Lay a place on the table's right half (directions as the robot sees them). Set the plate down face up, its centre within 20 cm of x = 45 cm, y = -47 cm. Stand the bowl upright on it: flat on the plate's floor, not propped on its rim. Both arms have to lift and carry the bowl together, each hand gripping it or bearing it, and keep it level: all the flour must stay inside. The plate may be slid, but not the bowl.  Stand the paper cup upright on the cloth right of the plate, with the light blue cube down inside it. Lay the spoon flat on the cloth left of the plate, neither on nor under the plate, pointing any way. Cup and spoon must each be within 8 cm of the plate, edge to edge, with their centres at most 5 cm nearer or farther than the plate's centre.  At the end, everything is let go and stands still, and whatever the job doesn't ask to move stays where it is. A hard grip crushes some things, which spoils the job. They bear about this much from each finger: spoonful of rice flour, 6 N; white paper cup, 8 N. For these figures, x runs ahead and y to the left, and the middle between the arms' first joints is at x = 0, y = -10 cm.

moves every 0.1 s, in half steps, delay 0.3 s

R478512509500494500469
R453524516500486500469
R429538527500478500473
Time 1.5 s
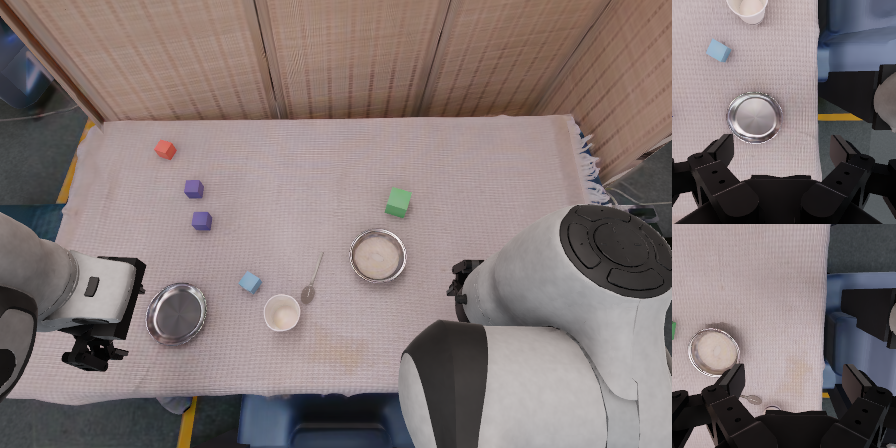C566 R549642271499600499498499400085e547559152 L426646273501600495496495400085e421557159

R412550532500474500481
R406556536498472502490
R429546529498480502500
R431546529496480502500
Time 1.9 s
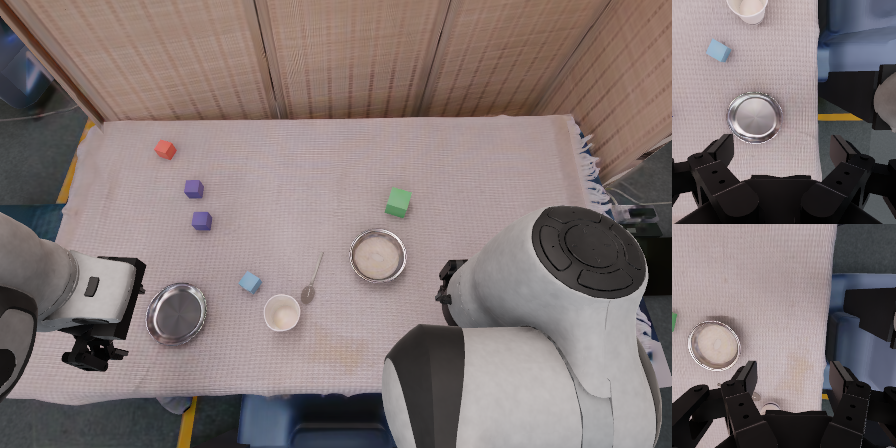C566 R544643272500600500503500400060e548558154 L426646273501600495496495400085e421557159

R428546533498478502500
R416548536498474502500
R431540531498478504500
R426540533496478504500
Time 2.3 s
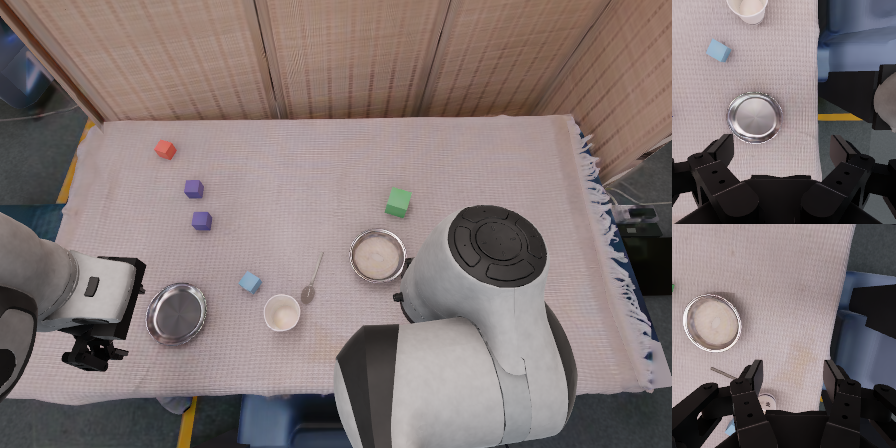C566 R533649275501600500514500401054e549555160 L426646273501600495496495400085e421557159

R422540536496478504500
R412544542496474502500
R426536537496480502500
R422540536496478502500
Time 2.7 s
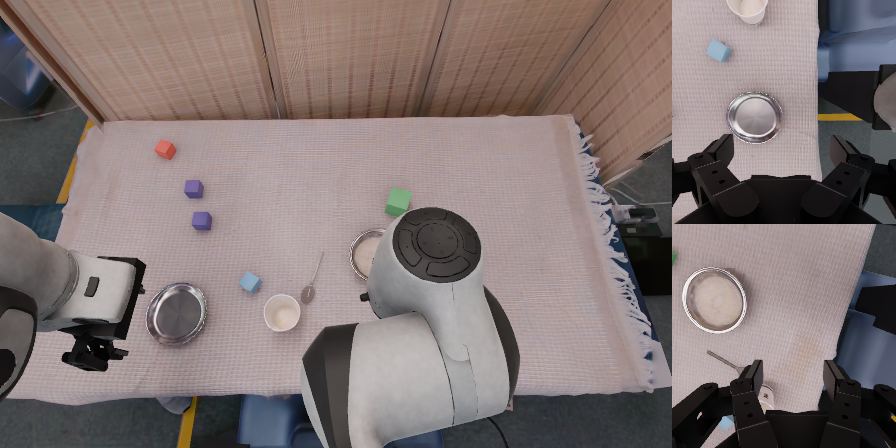C566 R524655278500600501524501403054e549553167 L426646273501600495496495400085e421557159

R420542540496478504500
R410546544496474504500
R426538537496480504500
R420542536496480504500
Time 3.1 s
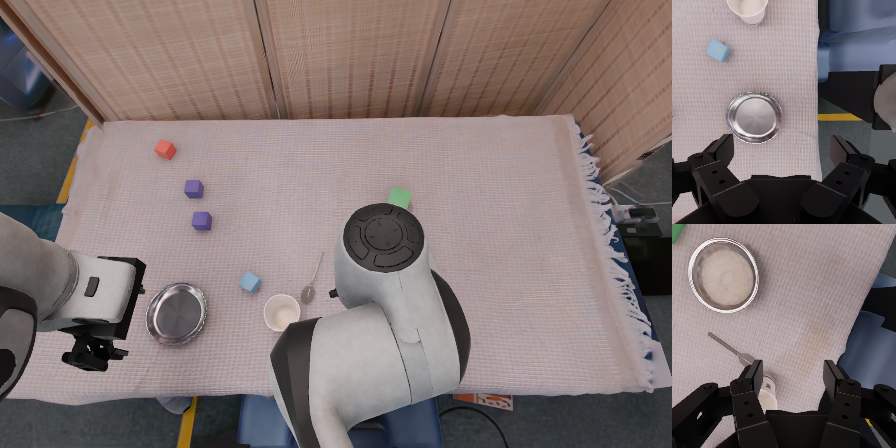C566 R516659281501600501533500405054e547551174 L426646273501600495496495400085e421557159

R418546538496478502500
R408550542496474502500
R424542535496478502500
R424544539496478502500
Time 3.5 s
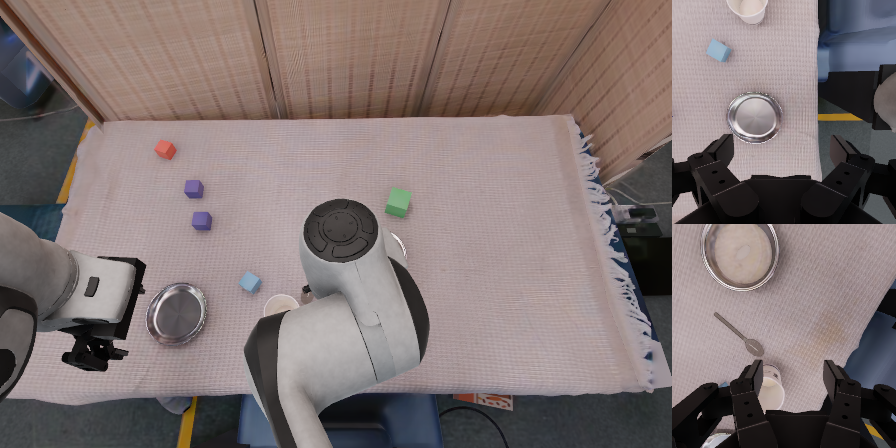C566 R505665285500600501543501410054e545550185 L426646273501600495496495400085e421557159

R422546542498476500500
R414550546498472500500
R430544539498478498500
R426548541498478498500
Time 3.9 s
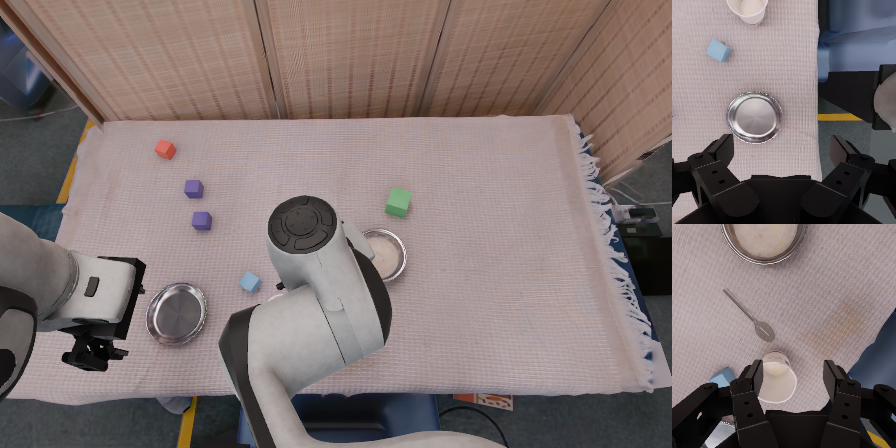C566 R495670288499600500551500414054e541550194 L426646273501600495496495400085e421557159

R422550542498476498500
R412552546500472500500
R426544539500478500500
R424548541498478500500
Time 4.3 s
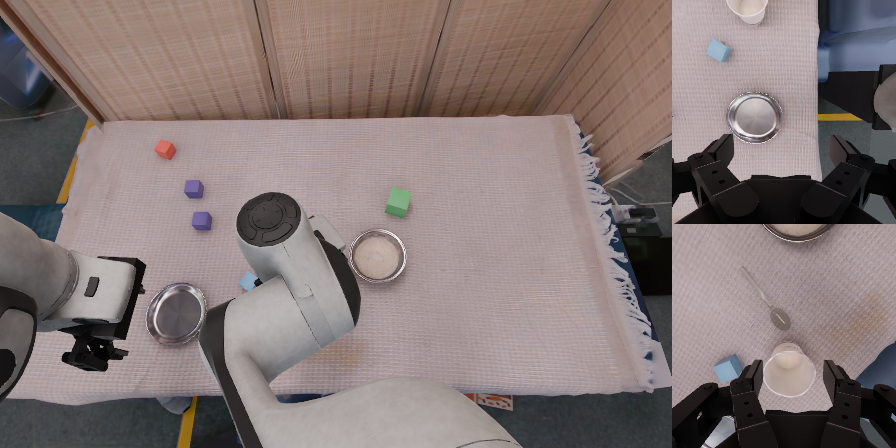C566 R486675292500600500560500420054e538552204 L426646273501600495496495400085e421557159

R422550542498476500500
R412554548500472500500
R426546541500478500500
R424552539500476500500
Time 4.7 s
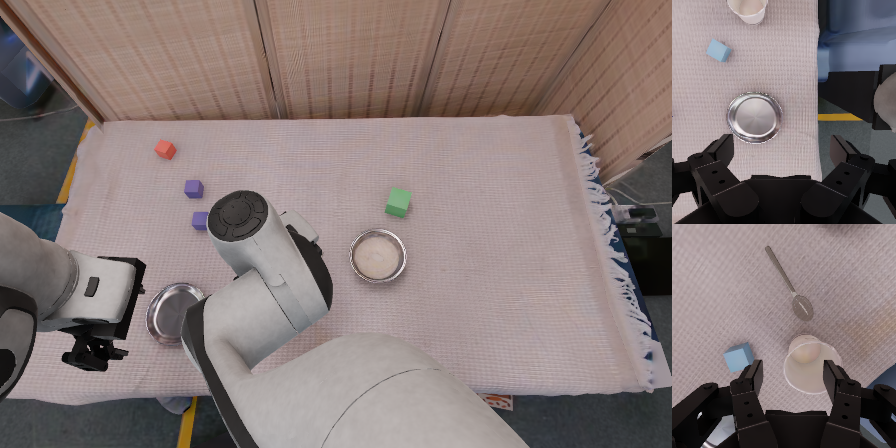C566 R476680295500600500567500426054e534555213 L426646273501600495496495400085e421557159

R428554539500476500500
R428552539500476500500
R432550537500478500500
R443542531498482500500
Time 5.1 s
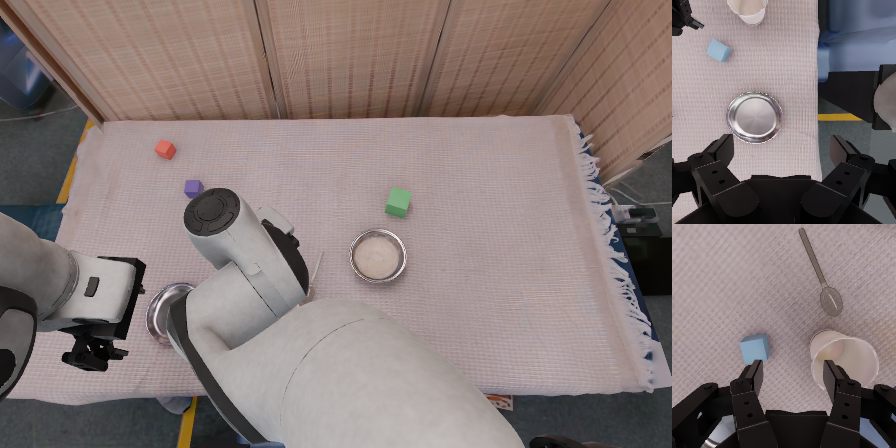C566 R468684298500600500574500433054e530558220 L426646273501600495496495400085e421557159

R455542528500484500500
R465540524500486500500
R473538521500488500500
R475536519500488500500
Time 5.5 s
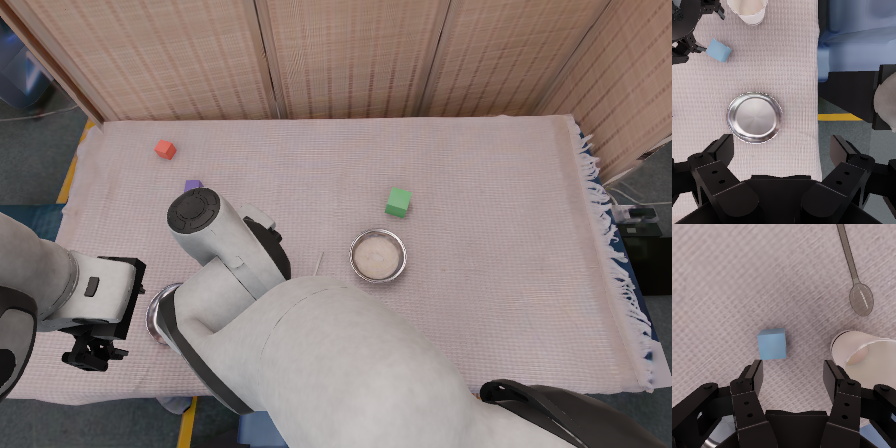C566 R460690301500600500580500440054e526563228 L426646273501600495496495400085e421557159

R477534519500488500500
R475534519500488500500
R475532517502488500500
R477530517502490500500
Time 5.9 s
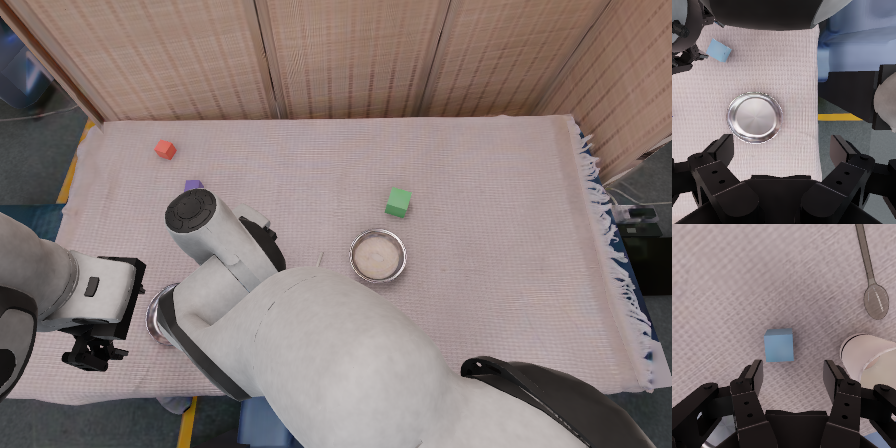C566 R458693303500600499582500443054e525565231 L426646273501600495496495400085e421557159

R479524515502492500500
R483520515500494500500
R485516515
R485514515
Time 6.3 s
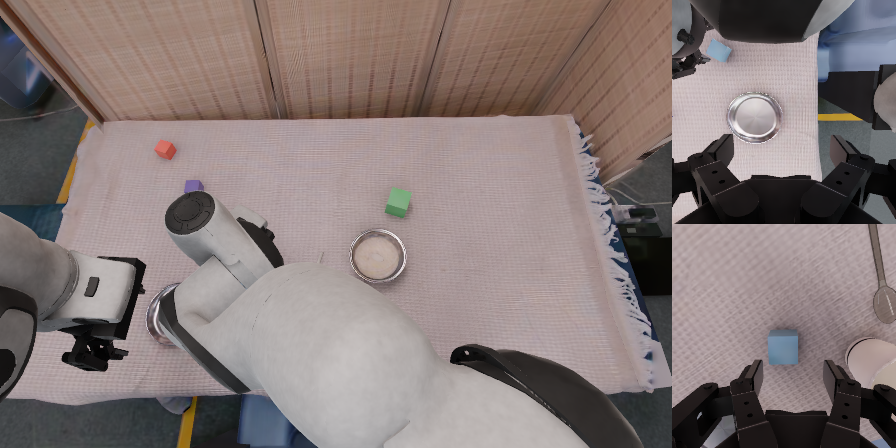C566 R456696303500600499584500446054e524567233 L426646273501600495496495400085e421557159

R487514513
R487514513
R489514512
R492510508
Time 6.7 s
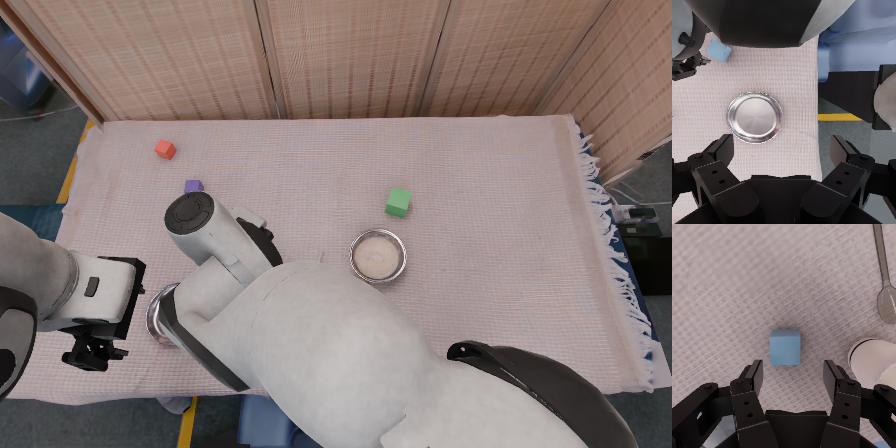C566 R456697303500600499584500446054e523567234 L426646273501600495496495400085e421557159

R494506504
hold
hold
R502496498
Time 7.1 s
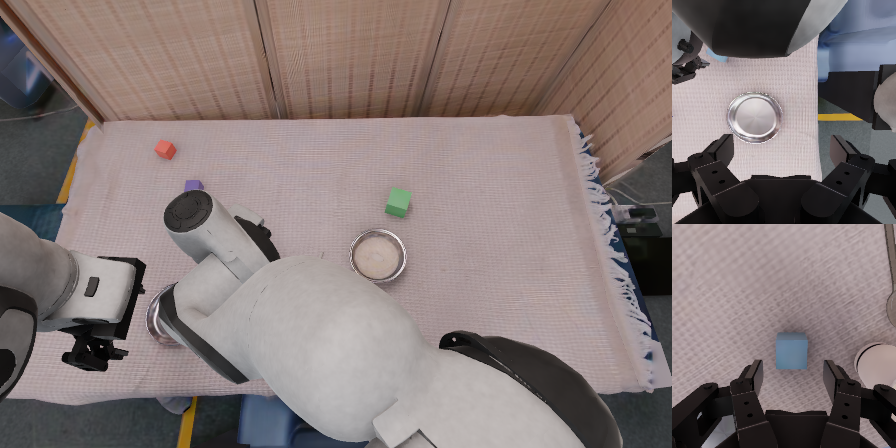C566 R455698305500600499585500448054e523569235 L426646273501600495496495400085e421557159

R504496498
R504496498
R504496498
R504496498
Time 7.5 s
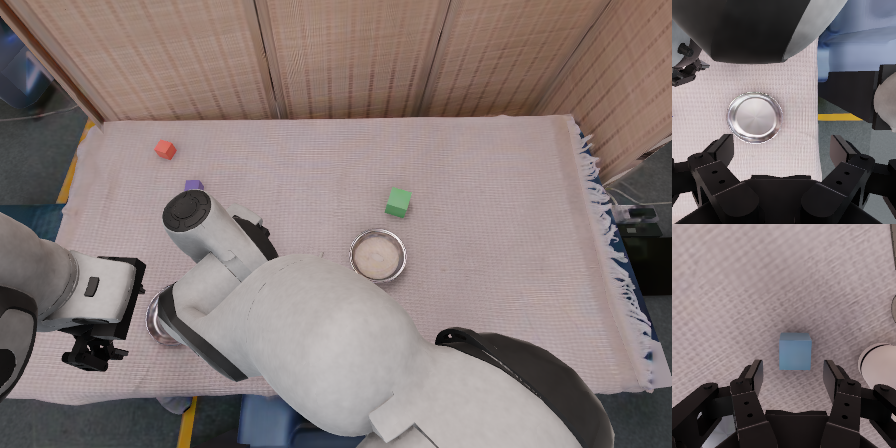C566 R454699305500600499586500448054e522570236 L426646273501600495496495400085e421557159

R504496498
R504496498
R504496498
R506514496 L494510504500490496460
R506532496 L486522505500482492460
R506546496 L475540511499466486460
R504558496 L469556515499456480460
R500558498 L465570516495450476460
R496552500 L463576516495446476469
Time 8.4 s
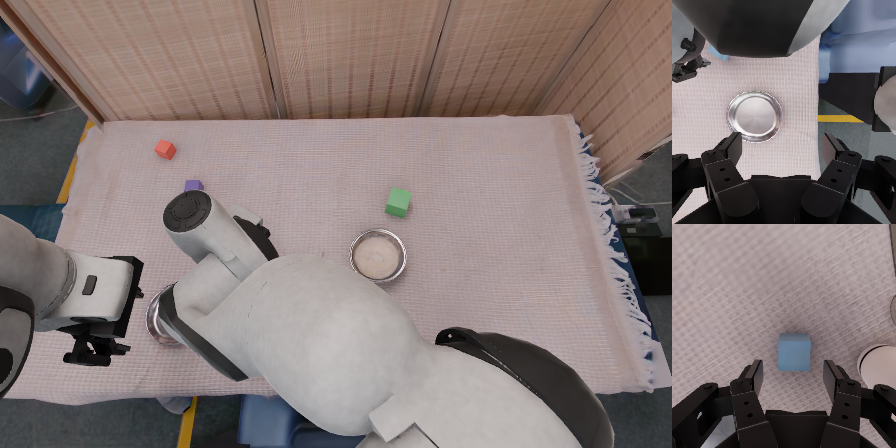C566 R454699305500600499586499448054e522570236 L425647273502600495500495400066e421557159

R494538500 L465576516491446476478
R494526502 L465574518491446476489
R494516502504504502500 L467572519489446475500
R494512504504504502500 L465572520487446475500
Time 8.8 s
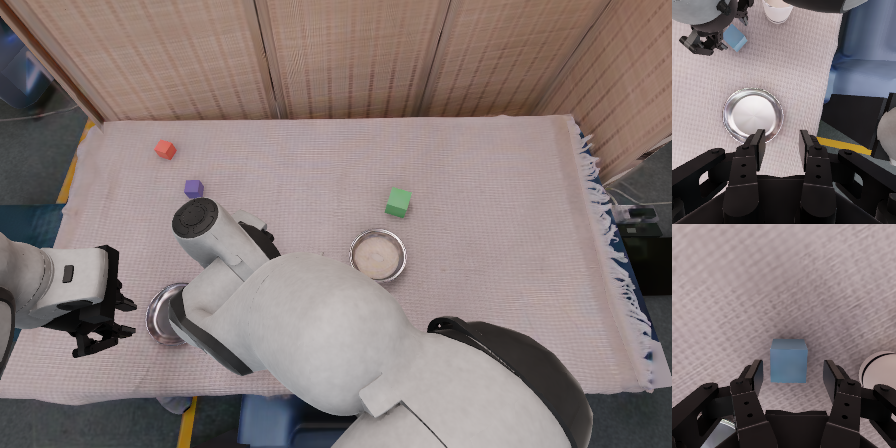C566 R455706304501600498586498449054e521572239 L420654275514599496522493403027e421555164

R494512502504504502460 L465572518485446475500
R496512500502504500460 L463572520483446475500
R498510498502504500460 L463570522483446475500
R500506498500502500460 L461568526481448477500
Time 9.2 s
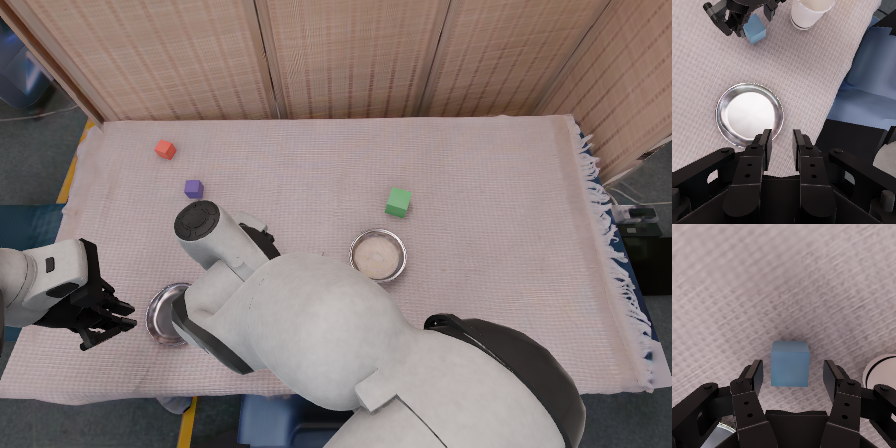C566 R455707305501600499586499449052e521573239 L414663277527596497545485412020e420552173

R500486500500500500467 L459568528479448477500
R500468500500498500469 L457570528477450477500
R502438498500492500469 L459568528475454479500
R504410496500488500469 L461566526475458481500
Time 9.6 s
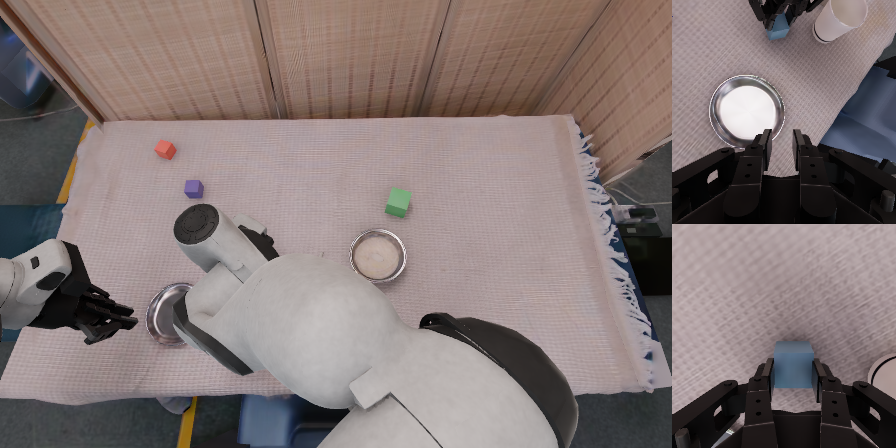C566 R455708305501600500585499448031e520573239 L410672279539592498562472427020e418550184

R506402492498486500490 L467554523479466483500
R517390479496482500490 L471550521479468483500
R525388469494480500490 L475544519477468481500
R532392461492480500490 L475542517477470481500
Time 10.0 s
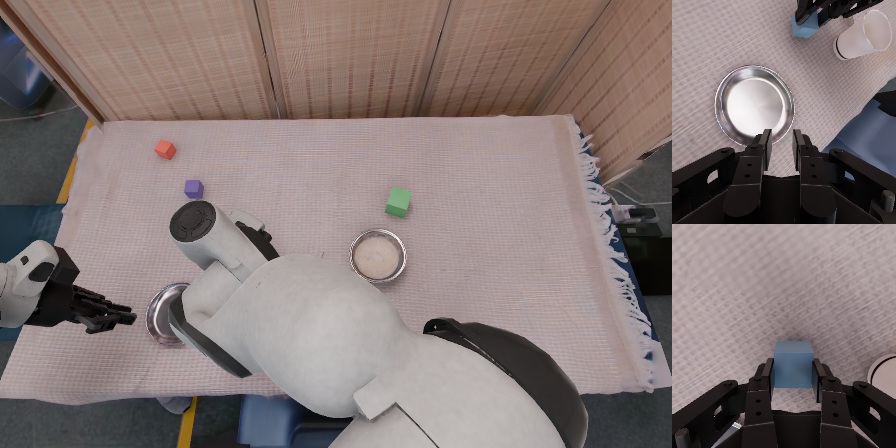C566 R454705306500600502586501449031e520572238 L405679281548588499572460444020e415550197

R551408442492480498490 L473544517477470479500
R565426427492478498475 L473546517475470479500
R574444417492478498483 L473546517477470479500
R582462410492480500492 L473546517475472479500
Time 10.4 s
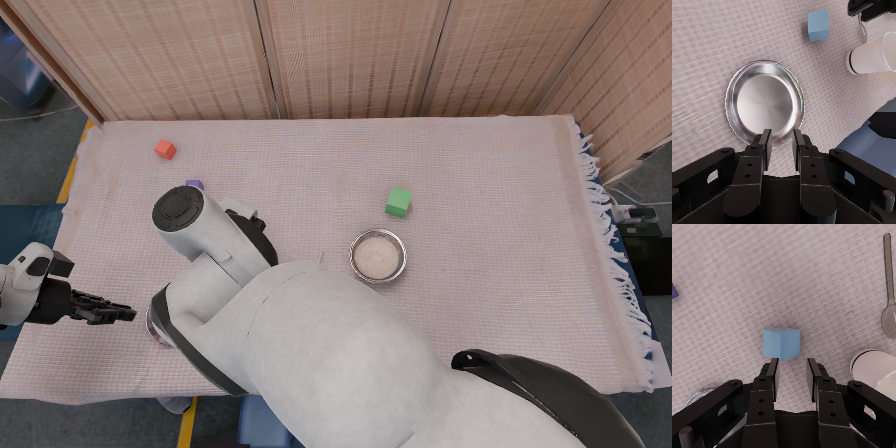C566 R455690306500600504590502456021e525565231 L401686283555584500577449461020e413552210

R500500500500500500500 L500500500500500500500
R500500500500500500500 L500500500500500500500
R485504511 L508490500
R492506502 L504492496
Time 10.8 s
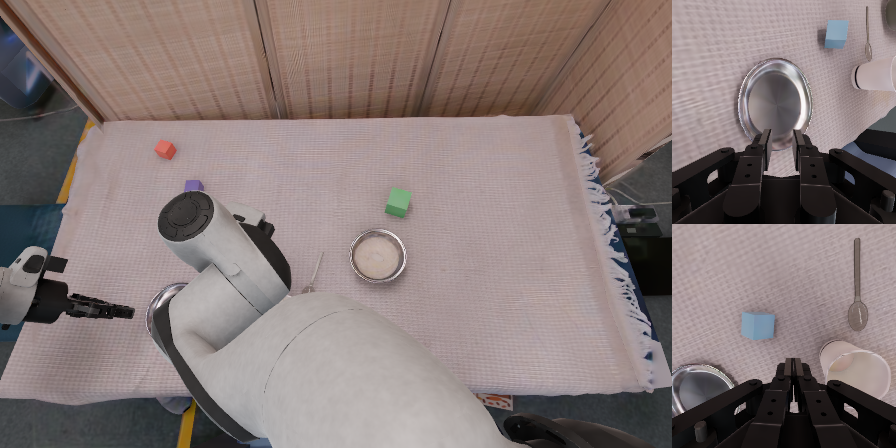C566 R462684299501600503593500464001e529559223 L397692285561579500577440476020e410555219

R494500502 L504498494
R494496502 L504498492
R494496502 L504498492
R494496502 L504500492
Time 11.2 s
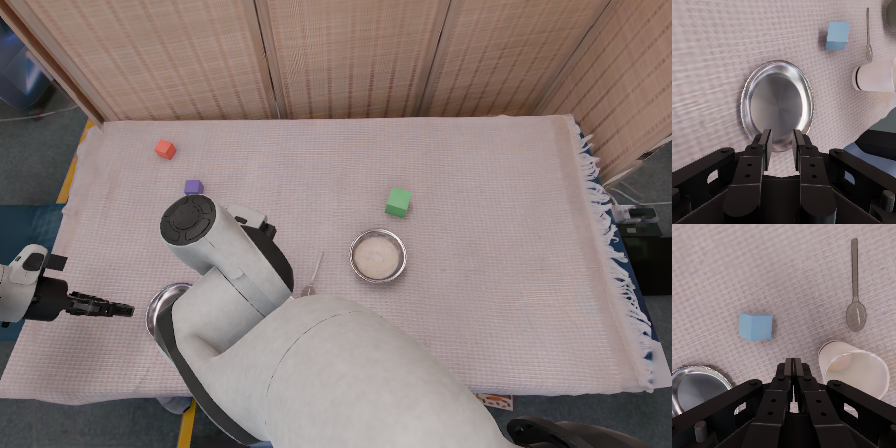C566 R462684299501600504593501463001e529559222 L397691286561579500577441475020e410555220

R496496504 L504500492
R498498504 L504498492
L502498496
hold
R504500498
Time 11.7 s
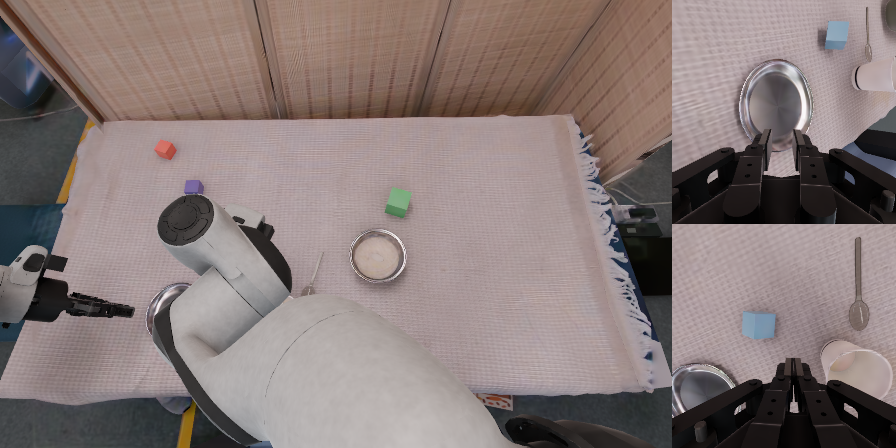C566 R461684299500600504593501463001e529559223 L397691285561579500577441475020e410555220

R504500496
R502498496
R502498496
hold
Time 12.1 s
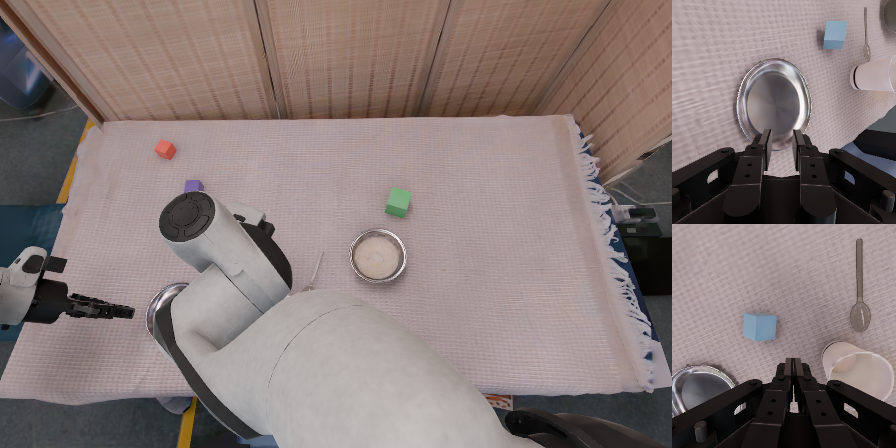C566 R461684300500600503593501463001e529560223 L398691285561579500577441475020e410555219

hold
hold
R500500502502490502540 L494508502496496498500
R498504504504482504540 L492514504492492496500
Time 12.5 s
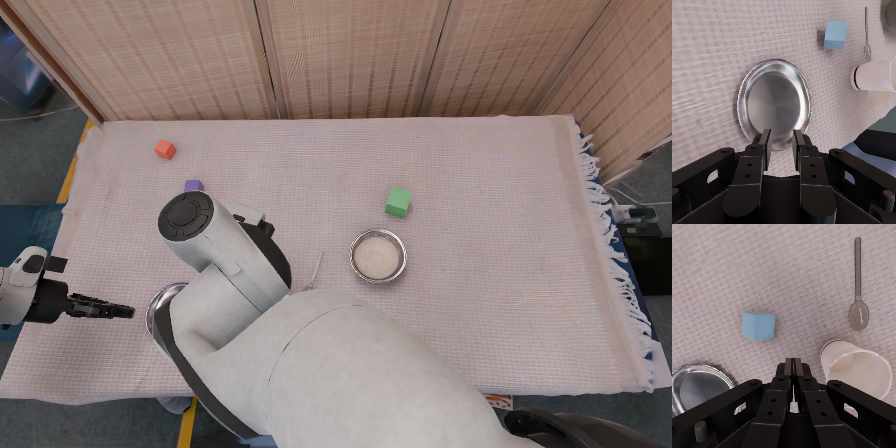C566 R461684299500600503593501463001e529560223 L398691285561579500577441475020e411555219

R496508506506468508540 L486526507486486491500
R494512510507458512540 L479536513483482485500
R491518512511452517533 L475544519479478481500
R494524508511450517524 L473546527477476477500
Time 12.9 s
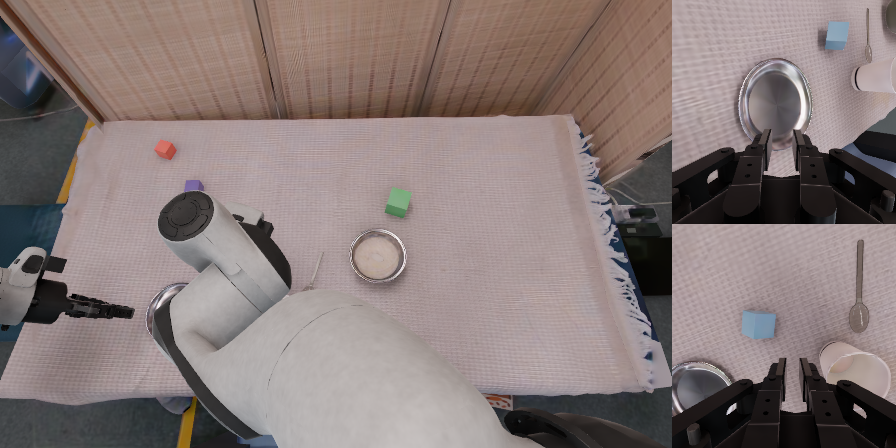C566 R461684299500600503595501468017e529560224 L397691284561579500577441477020e410555220

R494526506511450517516 L475544527479478479500
R492524504513450517508 L479538529483482481500
R490522504513450519500 L487526525489488483500
R490522504515450519500 L493514524495492486500
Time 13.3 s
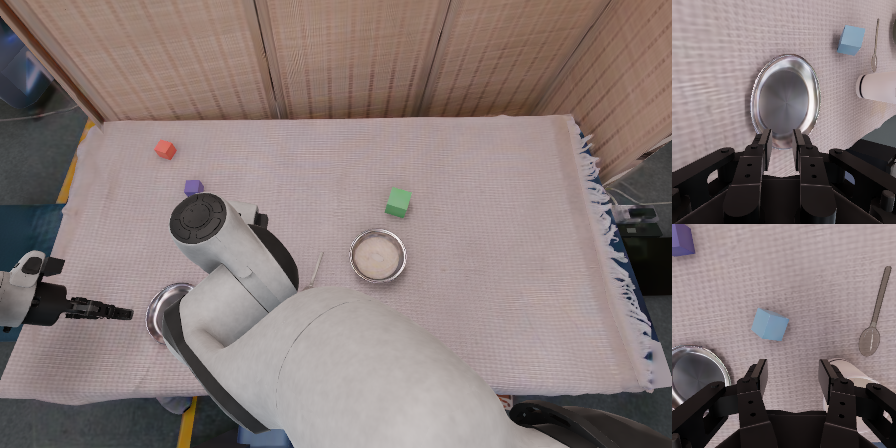C566 R460685302495600506599506491050e530560225 L394696284565576499576435491020e408558226

R492522502515450517500 L497506522499494488500
R492522502515450517500 L499500520500496490500
R492522502517450515500 L501498518500496490500
R492522504519452515500 L501498516500496490500
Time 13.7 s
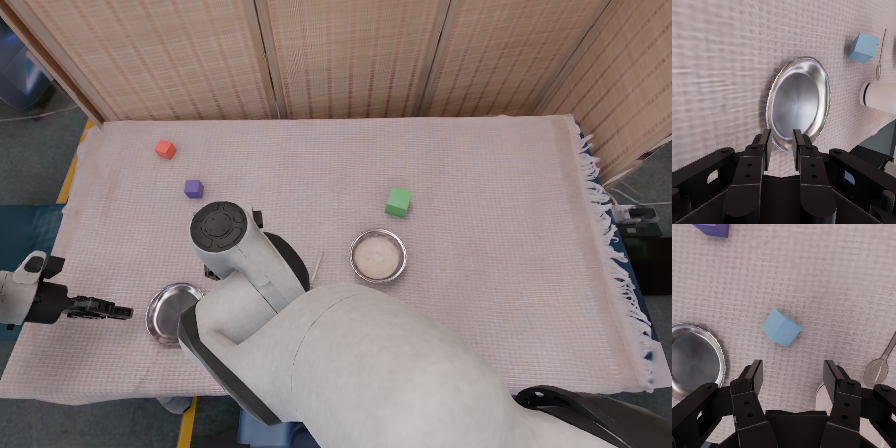C566 R459688303487599510598511518054e532561227 L392700285567574498574433498020e406562233

R492522504519452515500 L499500514500496492500
R494522504521452515500 L500504508
R494522504521452513500 L502506504
R496524504523452513500 L504504502
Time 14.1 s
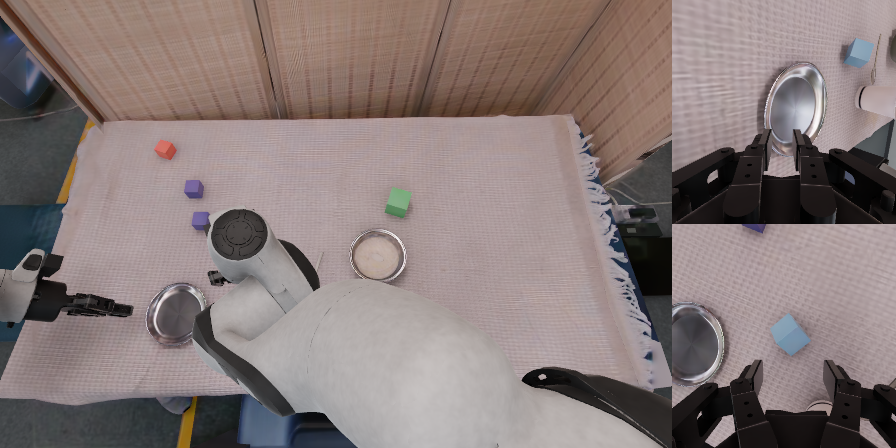C566 R457690305479597513589514543054e534562230 L392700287569572499572431500020e406563234

R496524504526452511500
R494524504528452511500
R494524502528452511500
R494524502528452511500 L498496498
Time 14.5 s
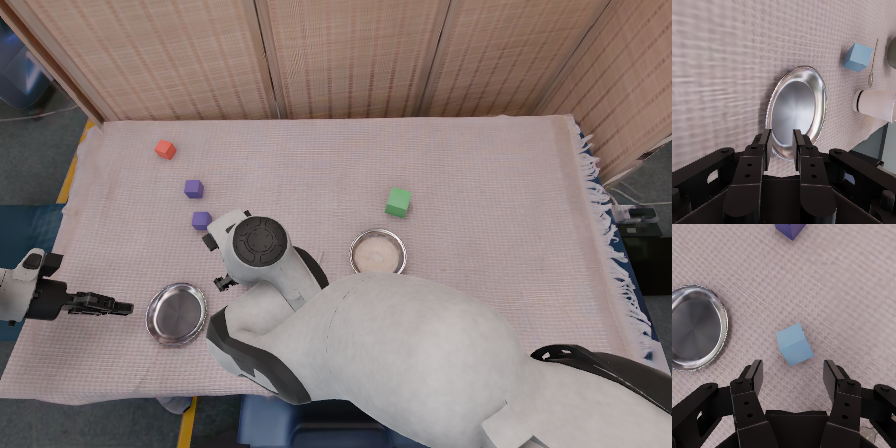C566 R456692306471594516575513565054e537564234 L392700288571571499571429501020e405564236

R494522500526458509500 L498496498
R494520498522464509500
R496514494516476507500
R496510492510486506500
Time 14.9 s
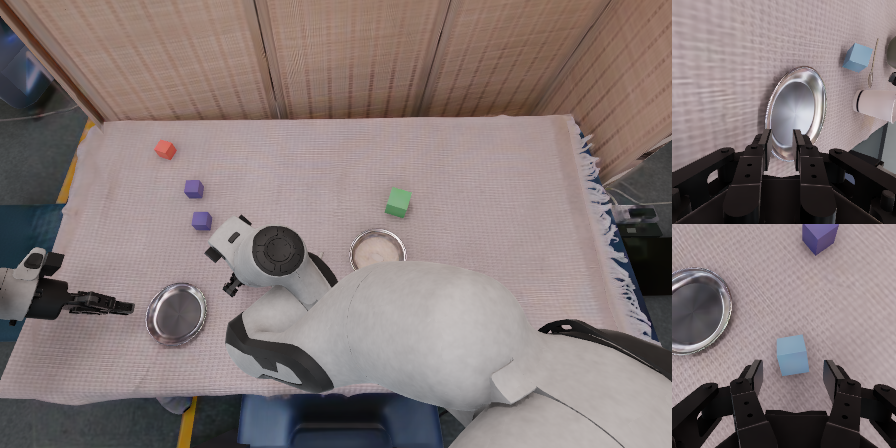C566 R455694308464591519559506580054e540567238 L392701288571571499571429501020e405564236

R498506490506492506500
R498504490504496506500
R500504492504496506500
R500504492504498504500
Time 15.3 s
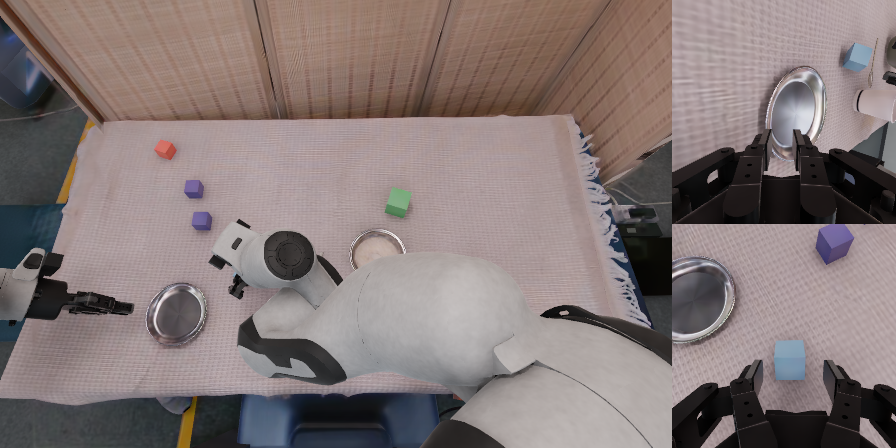C566 R455696309460589521547501588054e542569242 L392701288571571499571429500020e405564236

R502506490
R502504492
R504502496 L502500496
R504500500 L502502496
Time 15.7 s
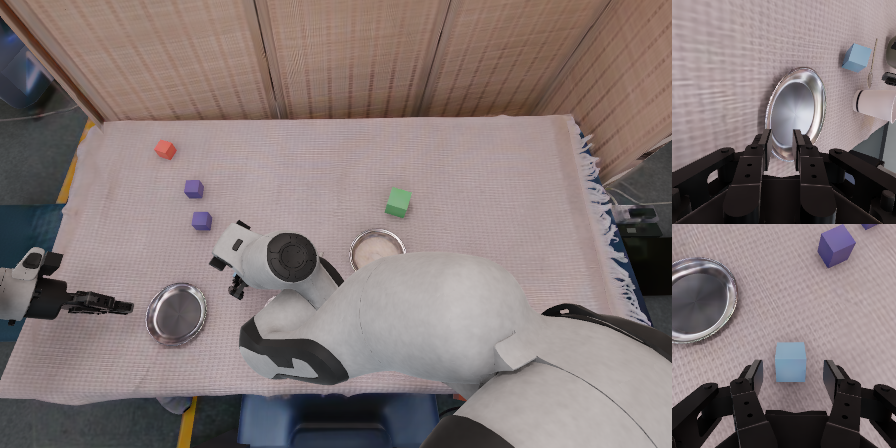C566 R454696309458588521546500589054e542570242 L392700288571571500571429500020e405564235

R504500502 L502502496
R504500504 L502502496
R504500502
hold
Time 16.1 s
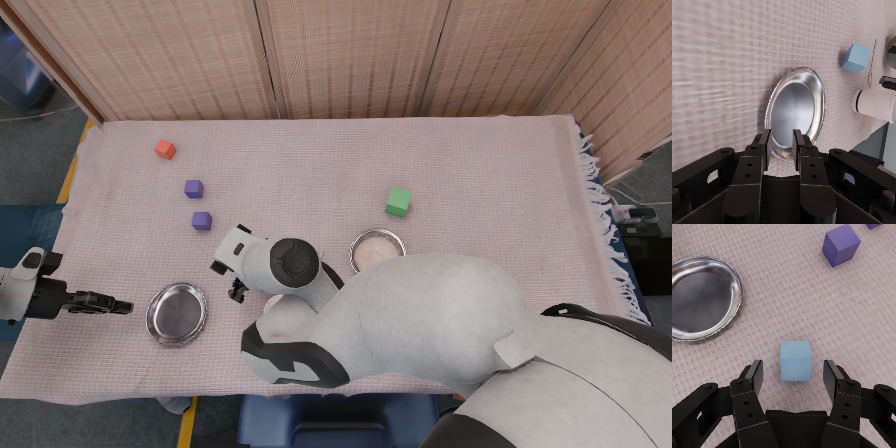C566 R454697307457588521545500589054e542570242 L392700288571571500571429500020e405564235

hold
hold
hold
R494516504
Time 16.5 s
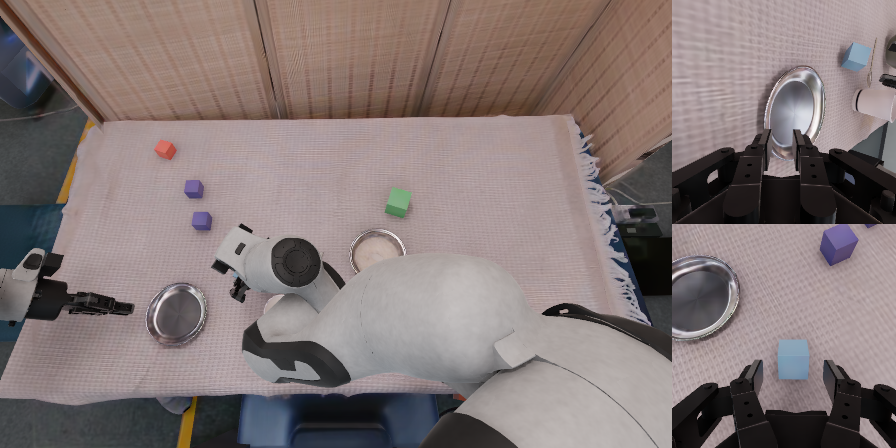C566 R455697308457588522546500589054e542570242 L392700288571571500571429500020e405564235

R488536505
R484548507
R480556507
R478552509
R481546513
R483530515
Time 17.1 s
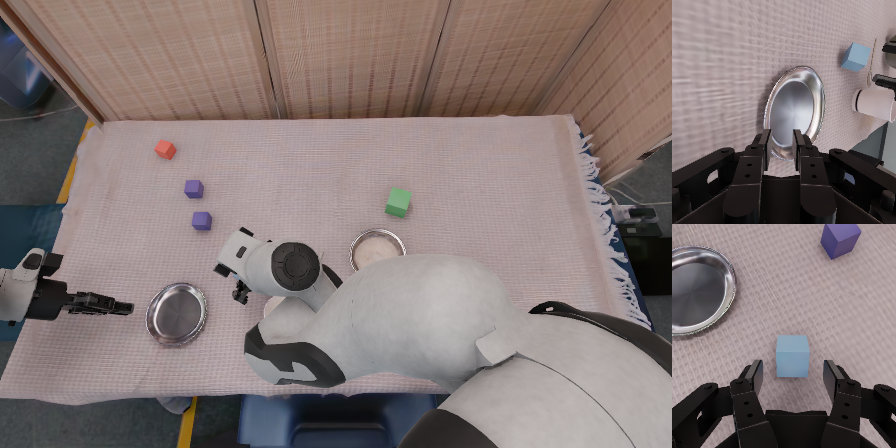C566 R455700307459588522545499589054e539571243 L392700288571571500571429500020e405564235

R485518515
R485508515
R485504513
R485504511500502504460
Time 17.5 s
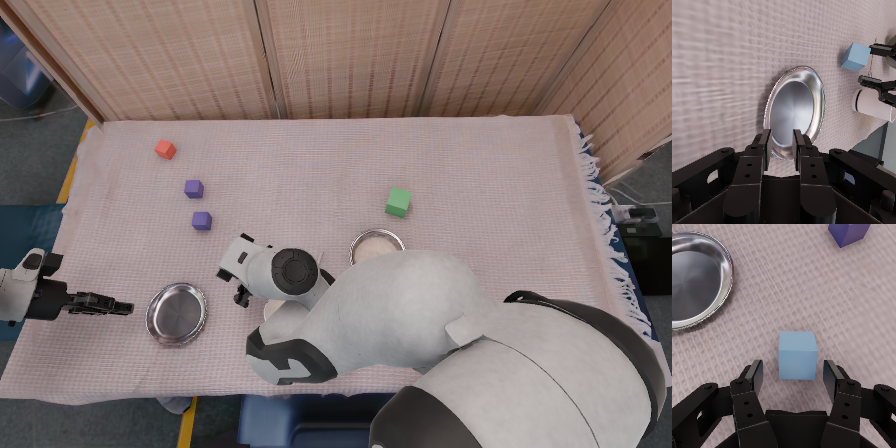C566 R455706307459588522545499589054e536574246 L392700288571571500571429500020e405564235

R488506509500502504460
R492506506498502504460
R496504504498502502460
R498502502498502502467
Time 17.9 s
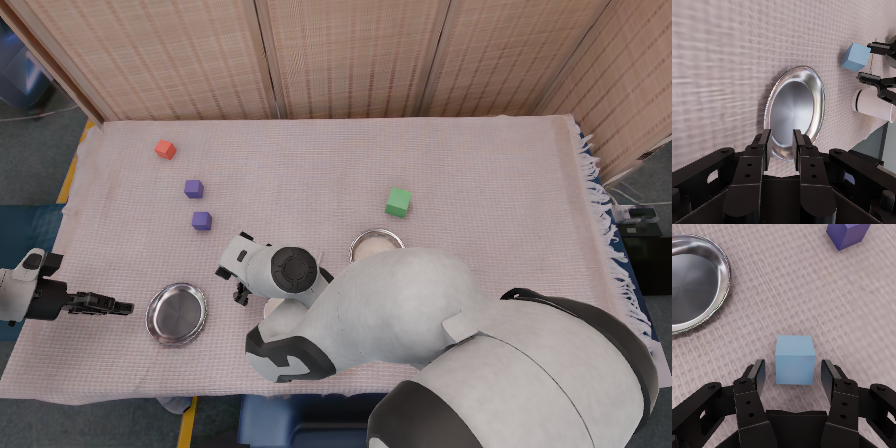C566 R454706308458588522545499589046e536575247 L392700288571571500571429500020e405564235

R500502498500500500469
R502502496500500500469
R502502496500500500469
R502502496
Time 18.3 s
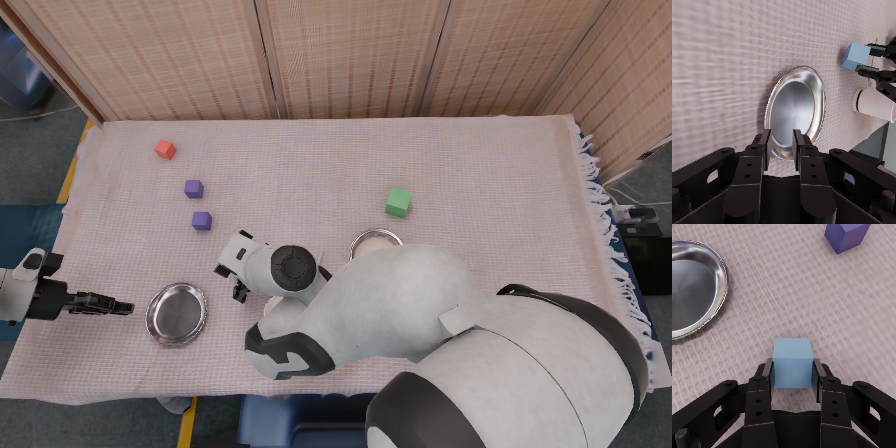C566 R453707309457587522546500589031e536576248 L392700288571571500571429500020e405564235

R502502496
R502502496
R502502496
R502486496498502498490
R502470496496504496490
R506440492488512489490
R513410489481520483490
R527382481475528477490
R539364474473532473490
R556370455473536469490
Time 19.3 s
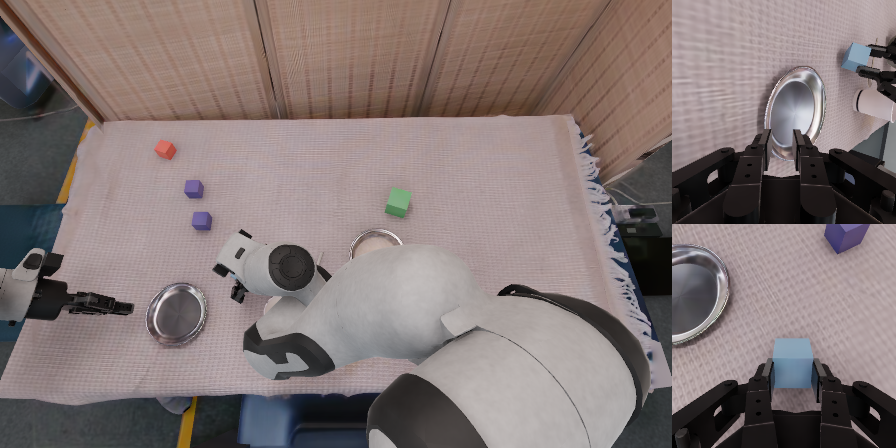C566 R452706308458588521548502588031e537575247 L392700288571571500571429500020e405564235

R569382437473536467490
R580414422475536467490
R590442408475534467490
R582466416481528473490
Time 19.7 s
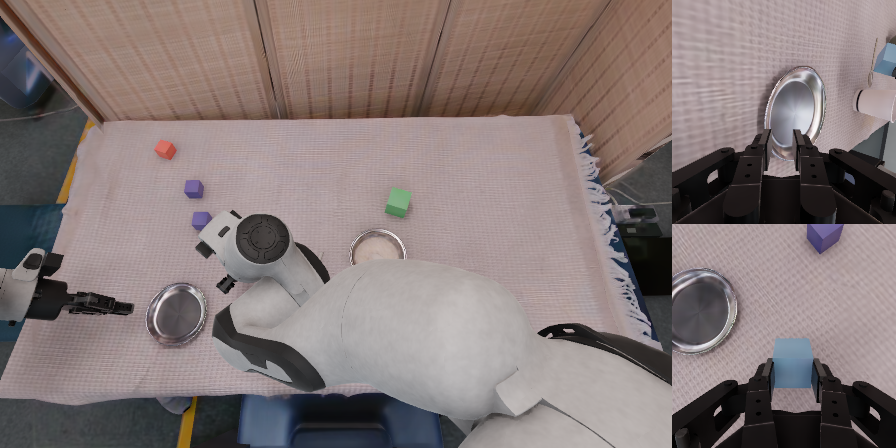C566 R454690307470594515561508579031e539565235 L392700288571571500571429500020e405564235

R580484418483526475490
R574492423487524477490
R569496429487522479490
R561496435489518481490
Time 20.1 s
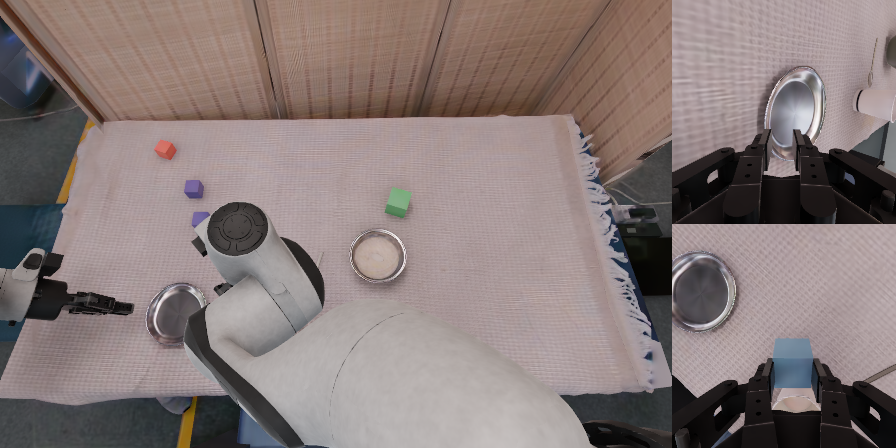C566 R462681299483598508573507568031e538557221 L392700288571571500571429500020e405564235

R551494444491514486490
R544494450493512488490
R540494454493512488490
R538494456493512488490
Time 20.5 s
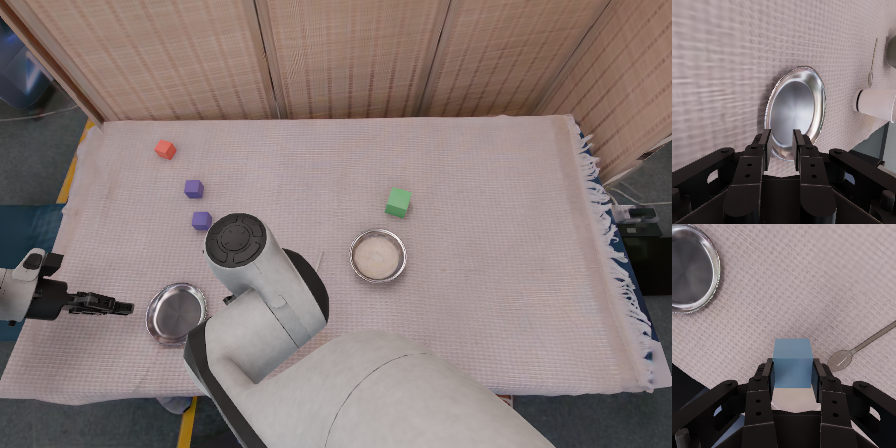C566 R469682292491600505580504561031e537555215 L392700288571571500571429500020e405564235

R536494458493510488490
R534492460492510490490
R534492460492510490490
R532492459494508490490
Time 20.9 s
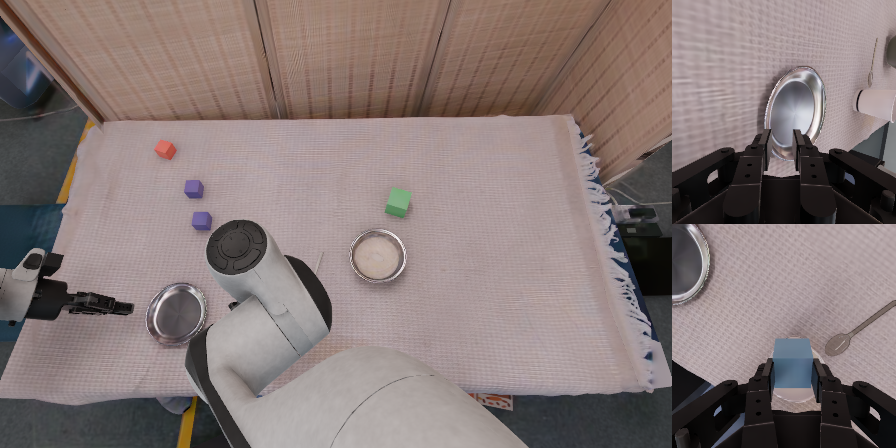C566 R472683289495600503582502557031e536554212 L392700288571571500571429500020e405564235

R528492465494506492490
R524492467494506492490
R519492471494504494490
R519492473496504494490
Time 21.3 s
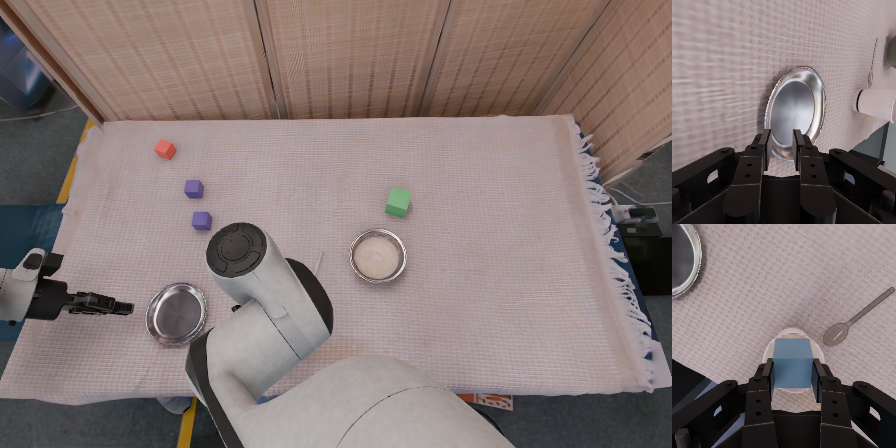C566 R474683288497600502584501555031e536553211 L392700288571571500571429500020e405564235

R517492473496504494490
R517492473496504494490
R517490477496502496490
R513492485
